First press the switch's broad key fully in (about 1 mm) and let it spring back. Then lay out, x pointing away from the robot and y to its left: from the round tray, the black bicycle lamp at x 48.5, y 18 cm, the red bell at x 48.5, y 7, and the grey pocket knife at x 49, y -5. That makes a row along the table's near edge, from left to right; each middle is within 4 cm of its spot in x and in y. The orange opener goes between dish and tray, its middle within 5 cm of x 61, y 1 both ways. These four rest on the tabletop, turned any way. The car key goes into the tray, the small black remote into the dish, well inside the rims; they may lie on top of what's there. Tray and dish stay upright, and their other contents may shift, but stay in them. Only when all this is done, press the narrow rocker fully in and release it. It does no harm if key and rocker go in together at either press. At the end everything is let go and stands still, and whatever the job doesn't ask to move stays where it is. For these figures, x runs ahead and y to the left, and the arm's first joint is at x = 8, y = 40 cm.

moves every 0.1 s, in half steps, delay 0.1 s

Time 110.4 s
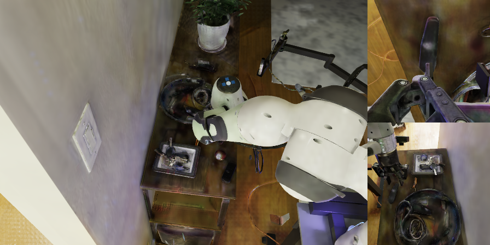C552 R537745437503595531405493530053e565619328

R520498475493498496500
R513494477494498498500
R504490480
R498490485
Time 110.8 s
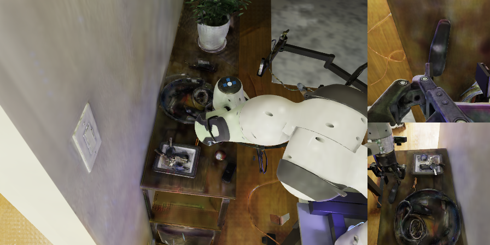C552 R540746435505596529404497529053e566618328

R497492489
R498496496
hold
R500504506
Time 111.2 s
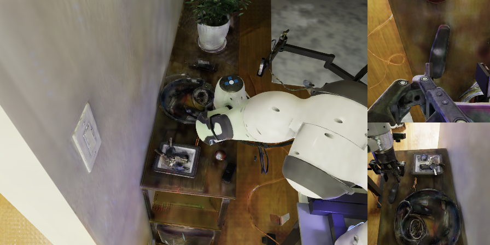C552 R539745433504596527404496528053e568615327

R500504506
R500504506
R500504506
R500504506
R500504506
R500504506
R500504506
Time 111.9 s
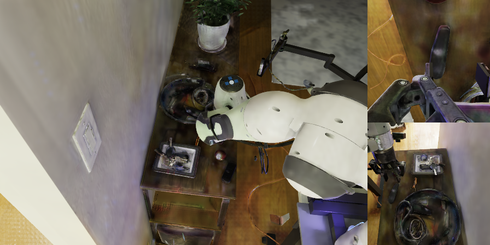C552 R539745433504596527404496529053e568615327

R488504505500500500500e493510502
R452508500494496500500e488520505
R400510492487492502500e481532510
R347514479479486505500e471548517
R310516467473484506500e465564525
R296520458469480505500e462576533
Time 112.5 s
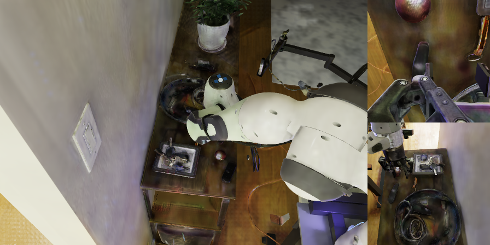C552 R526745428502598520403497525053e566618327

R306520451469480502500e463582539
R328518449470480500500e466580542
R361516454474482499500e471572541
R402512472480486498500e481558537
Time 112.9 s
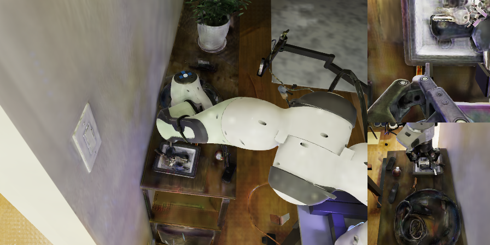C552 R499746417500600504401499516053e562625329

R440510492489492501500e489540530
R468506506493496502500
R484504509
R488502508
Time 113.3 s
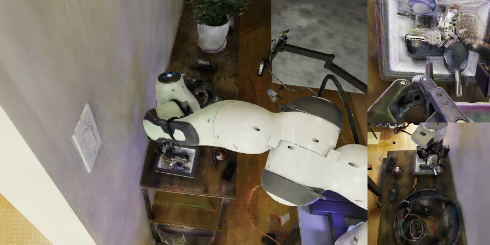C552 R491747414501600499401501512053e560631331

R488500505
R488500505
R488500505
R492502506
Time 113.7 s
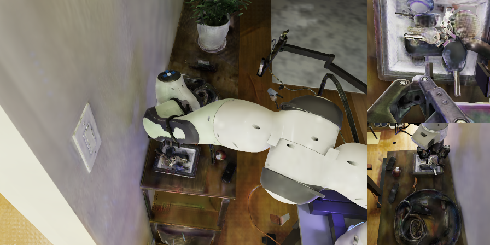C552 R490747414500600498401500513053e560631332

R496502504
hold
hold
hold
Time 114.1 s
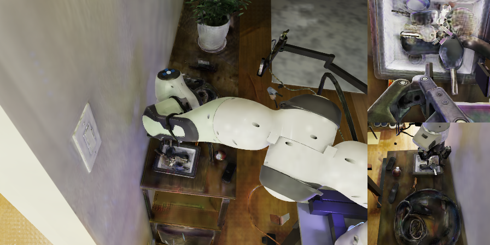C552 R489747415500600497401500513053e560632334

hold
hold
hold
hold
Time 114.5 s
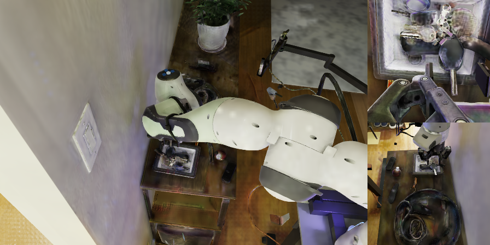C552 R489748415500600497401500512053e560632334

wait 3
R496508502503510500500
R489520506507520498500
R489536506507520498500
R489550506507516498500
R489554509506510500500
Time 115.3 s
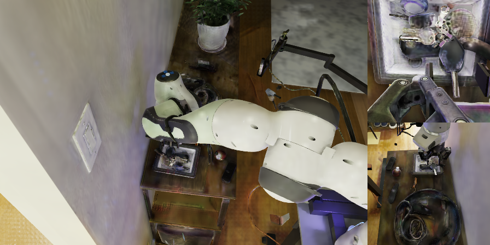C552 R489750415501600497401501517053e559633334

R489554509506508502500
R490548505504506504500
R493542499503506505500
R493530499502506504500
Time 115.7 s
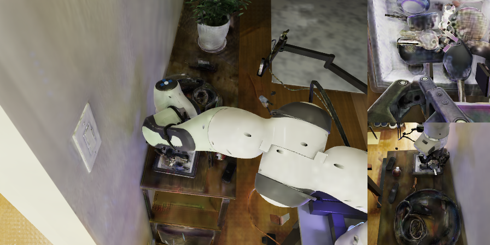C552 R490757415503600499402503518053e558638334

R492518501500506506500
R490510502500506506500
R487508502502506507500
R487508502502506507500
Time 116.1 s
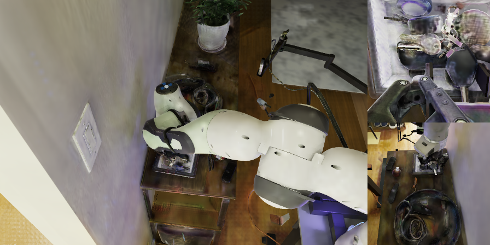C552 R491759415503600499402503518053e557639333

R489508501502506507500
R494508500502506504460
R499508501500504503460
R501504501499504501460
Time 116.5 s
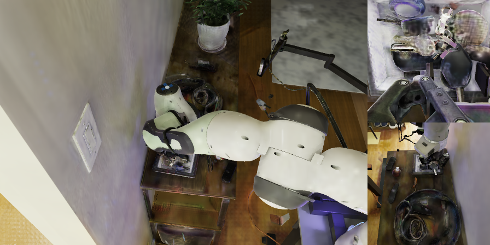C552 R489759415501600500402501519044e557639333

R501504499499504501464
R501504499500504500465
R501504499500502500465
R503488508500502500465
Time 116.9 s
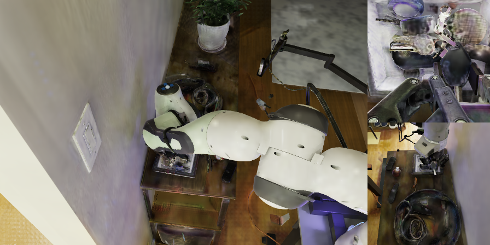C552 R489759415500600500402500520035e557639334

R505474518
R505438518
R504404517
R503410508
